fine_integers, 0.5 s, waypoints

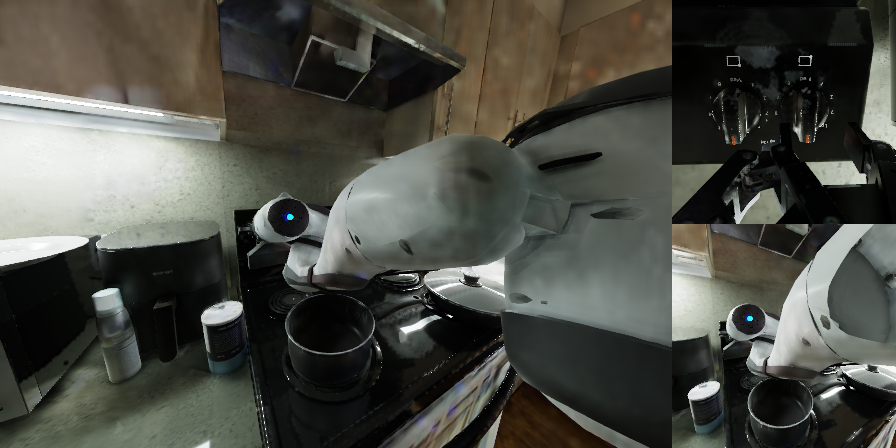R 835 420 225, 96 8 -27, -8 100 0, 45. Camera 164 464 377, 89 -42 -20, -42 -91 2
83534,41959,22510,-801,18427,566,4477

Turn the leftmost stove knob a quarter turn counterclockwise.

85880,41909,22490,-763,18480,592,4426
